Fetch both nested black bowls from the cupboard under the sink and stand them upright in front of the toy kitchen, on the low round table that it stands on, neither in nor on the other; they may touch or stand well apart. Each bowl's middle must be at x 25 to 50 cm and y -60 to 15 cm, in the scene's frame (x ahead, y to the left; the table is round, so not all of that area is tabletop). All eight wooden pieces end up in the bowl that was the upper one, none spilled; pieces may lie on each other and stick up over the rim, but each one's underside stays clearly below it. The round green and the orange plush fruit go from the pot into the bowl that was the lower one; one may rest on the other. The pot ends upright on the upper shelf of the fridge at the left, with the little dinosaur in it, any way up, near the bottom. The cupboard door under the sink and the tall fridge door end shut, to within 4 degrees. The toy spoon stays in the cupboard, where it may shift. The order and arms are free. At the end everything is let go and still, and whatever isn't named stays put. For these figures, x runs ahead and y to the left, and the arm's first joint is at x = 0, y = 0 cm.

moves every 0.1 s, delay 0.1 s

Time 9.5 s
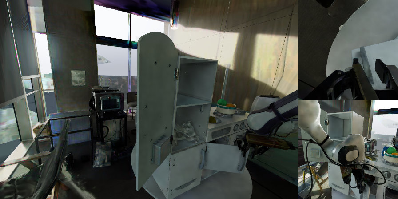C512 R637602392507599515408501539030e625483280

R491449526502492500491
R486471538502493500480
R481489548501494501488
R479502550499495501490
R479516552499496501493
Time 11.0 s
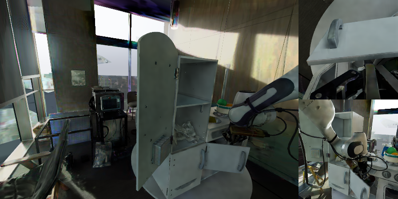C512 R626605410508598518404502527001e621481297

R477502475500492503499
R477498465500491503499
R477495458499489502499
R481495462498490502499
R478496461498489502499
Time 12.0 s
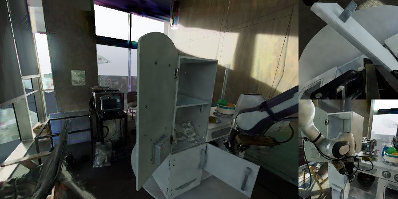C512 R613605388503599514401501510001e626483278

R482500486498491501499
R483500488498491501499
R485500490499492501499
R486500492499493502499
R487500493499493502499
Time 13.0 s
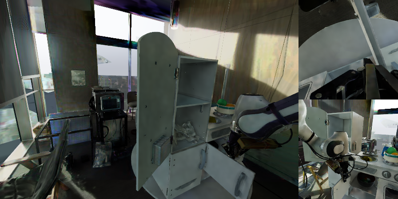C512 R607605381502599512400502499001e628485272

R492500500499497502499
R492500501499497502499
R493500501499498502499
R495500501
R497500501
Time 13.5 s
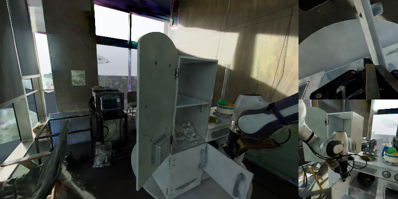C512 R606605381501599512400501497001e629485272

R499500502
R500500502
R500500502
R500500502
R500500502
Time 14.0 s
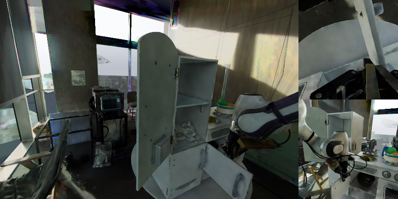C512 R605605381499599511400500497001e629485272

hold
hold
hold
hold
hold
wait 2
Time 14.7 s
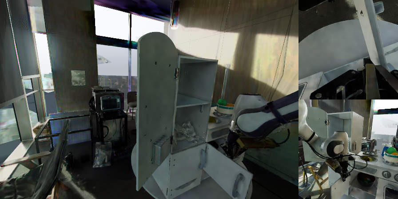C512 R605605381500599511400500497001e629484273

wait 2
R503500504499501501499
R505500509499503502499
R513500521496507505499
R519501532494510507499
R517502528494508506499
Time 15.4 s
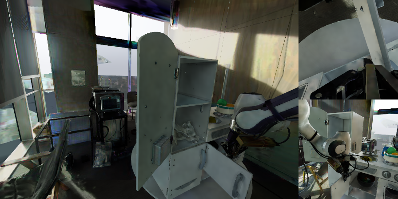C512 R607604385495599509400495503001e628484277

R520504533494510506499
R521505536493511507499
R520505535493511507499
R522506537495512510499
R523508538497514513499
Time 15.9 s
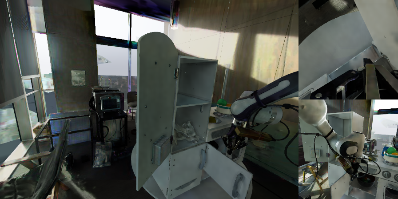C512 R614605397484599504403484518001e626482291

R523510536500515516499
R523512533503516517499
R523513530505516518499
R522513529506516518499
R522513528507516517499
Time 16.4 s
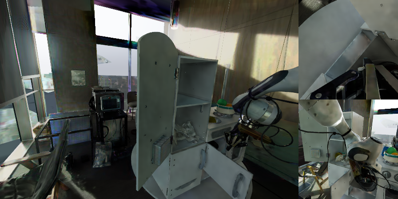C512 R620607408461591513416459536001e623482304

R522514527507516516499
R519515523508516516514
R517516520509516515506
R514517514510516514515
R512517508512517513506
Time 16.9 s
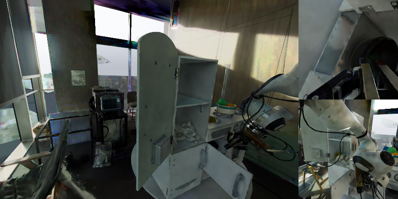C512 R623611419444575536440434544014e619484315

R512514502508512508509
R510514497507512507512
R508513495508512507512
R507512494508512507512
R507514491508512508515
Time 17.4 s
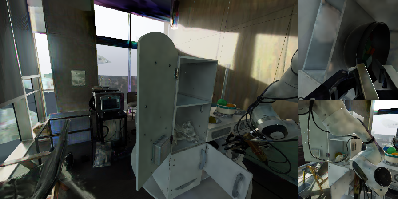C512 R623613422443564552453423543031e618486320

R507515491508513509508
R507514491506511507510
R507514490504509505500
R507512489501506503500
R506510489500504501500
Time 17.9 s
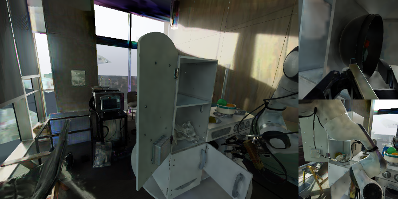C512 R623615423445552565465415539042e617487323

R506509488
R506508488
R505508488
R505508488
R505507489
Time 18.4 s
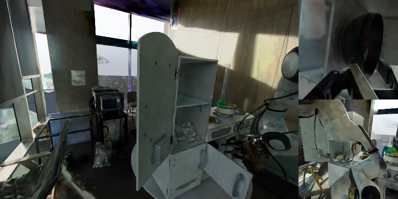C512 R624616422445552566466415539042e617487324

R504505492
R502502496
hold
R499498501
R499498501
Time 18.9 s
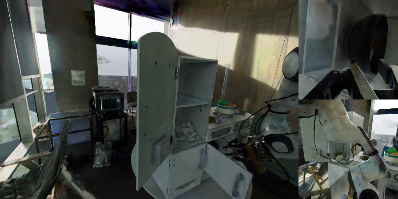C512 R625618420446553566467415541042e617487323

R500498501
R501498501
R501498501
hold
hold
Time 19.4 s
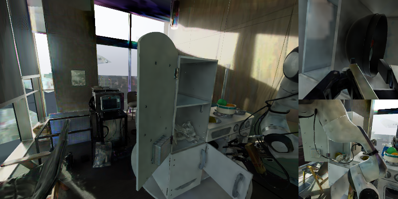C512 R625617420446553566466415541042e618487323

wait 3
R497502502
R496504504
R491510510498500499500
R486515516
R483522520495500497500
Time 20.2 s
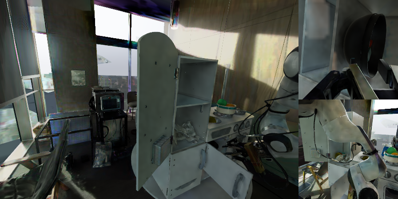C512 R622618422447552566467415541042e616488324

R482528524494500495500
R487529521490499492500
R492529517487500490500
R500525509484500488495
R505521503482500486495
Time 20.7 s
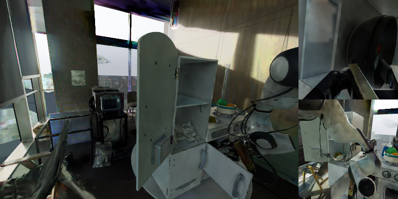C512 R618624426452563561460422549041e612489328

R508519497481499485493
R510517495481499485500
R509516494482499486495
R508515493484499488500
R506513494488499491500
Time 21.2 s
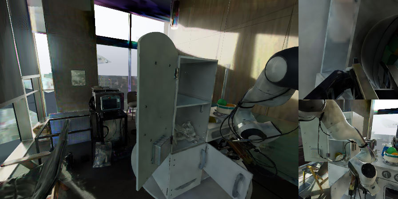C512 R621628425464581546449442563032e608490328

R505512495491499493500
R505511497493499495500
R504510498495499497500
R504509499496499498500
R504509499496499498500
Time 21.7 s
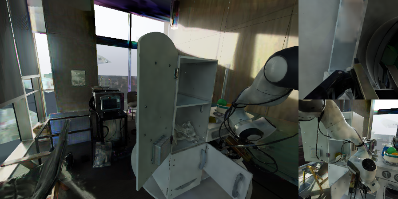C512 R621629424467585542447447566032e607490329

R503509499496499498468
R503508500497500498468
R502506500498500499471
R501504501499500499481
R501501501500500500491
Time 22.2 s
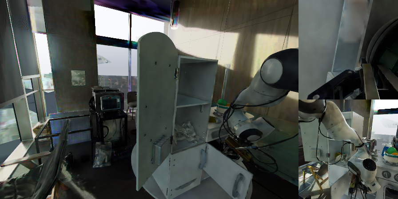C512 R622631424469587539445450567004e606491330

hold
R501502498
R500502498
R500502498
R500502498
R500502498
R500502498
R501499496498499499497
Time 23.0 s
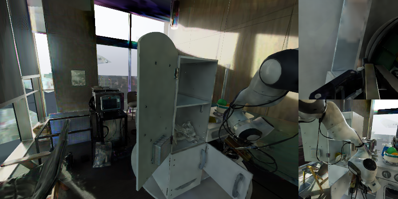C512 R622631424469587539446450567003e605491330

R502497495497499498497
R505491488493497494497
R507486482490495491497
R511482473488494488497
R512480468488493488497
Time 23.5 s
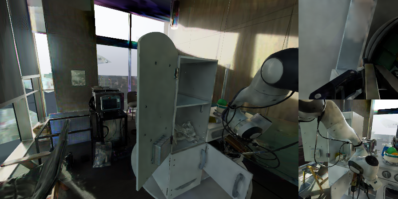C512 R626628420476593526437464569003e607489327

R509481468491494490497
R506483470494495494497
R502484475496496497497
R499484481498496498497
R496484486500497500497
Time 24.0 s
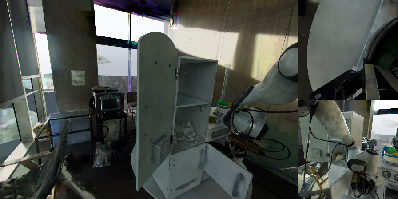C512 R632626410487598513430481569003e611486320

R494485489501497501497
R492485492501498502497
R492485493501498502497
R492485494501497502497
R493485494501497502497
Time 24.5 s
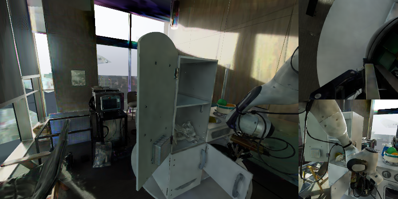C512 R634626407490599510428485568003e615485317

R492486495501498503497
R491487497502498503497
R490488499502499504497
R490488500502499504497
R490488500502499504497
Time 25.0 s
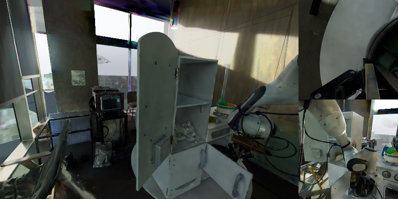C512 R634625406491599509427487567003e617484315

R490488500502499504497
R490488501503499504497
R492489502503499504497
R494491503502500503497
R497494502
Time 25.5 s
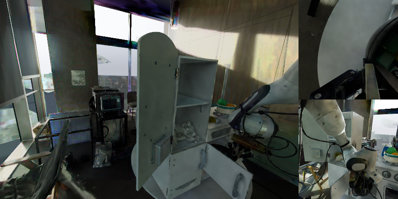C512 R632622406487599511427483566003e619484312

R500497501
hold
R501502501
R501503501
R501503501
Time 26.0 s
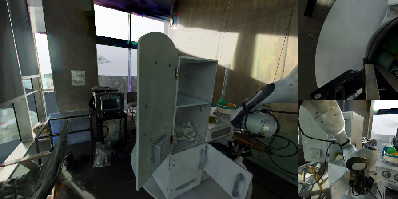C512 R631622406486598512427482566003e620483311

R501503501
R502503501
R502502501
R502502501
R501501502
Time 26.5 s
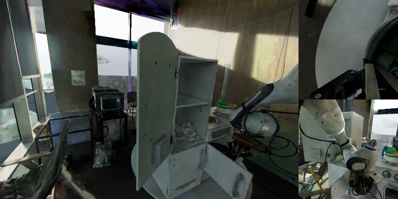C512 R631622405487599511427483566003e620483311

R501500502
R501499503
R501498503
R500498503
R500499502
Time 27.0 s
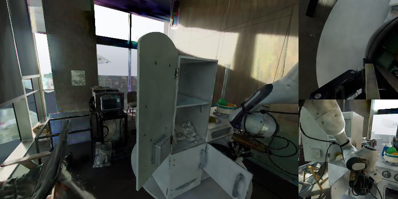C512 R632622406488599511427483566003e620483312

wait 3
R504501498500498500497
R509501495500496500497
R521503488501490500497
R533504481500484501497
R529504481500486501497
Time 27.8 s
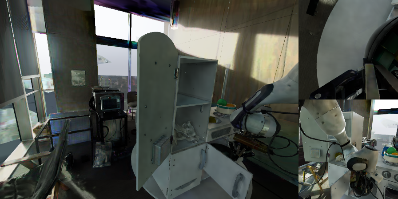C512 R636623405488599511423484561003e620484312

R532505478500485501497
R532506478500484501497
R531507477500483502497
R534515480500487502497
R536522484500491501497
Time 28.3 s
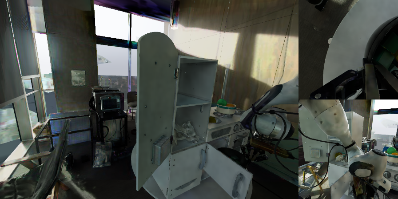C512 R649625398485598509414482548003e621484314

R533524489499494500497
R533531496498498498497
R532536502498502498497
R532541506498505498497
R525533504497504498497
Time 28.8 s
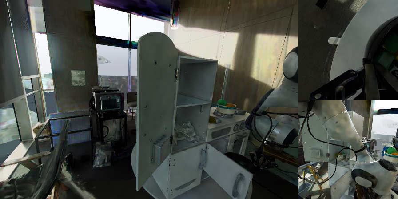C512 R659634396483598511415480549003e616489326

R526534505497505498497
R527534508498506499497
R529537510499508500497
R525530507499506500497
R525533508499505499497
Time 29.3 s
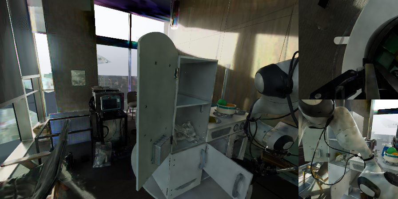C512 R667647398485598510421482559003e613498342

R522537510500505499497
R522541512500506499497
R520546512500504499497
R519546511
R516542510500501498497
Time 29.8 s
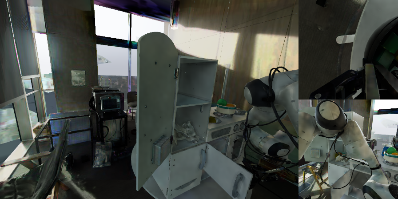C512 R671661402485598511426482565003e616509354

R514535508
R512528507
R511520505501499497497
R511513503501499497497
R511507501501498497497
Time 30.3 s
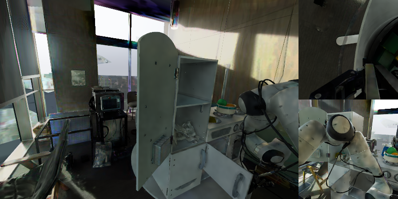C512 R672672404484598511427481566003e618519361

R510505499501498497497
R510504498500498497497
R509504497500499497497
R509504496500499497497
R509504496500499497514
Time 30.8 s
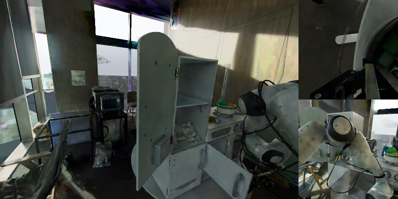C512 R673672405484598511427480565003e619520361

R509504496500499497513
R508504496499499497513
R506503497
R503500498
R502499499
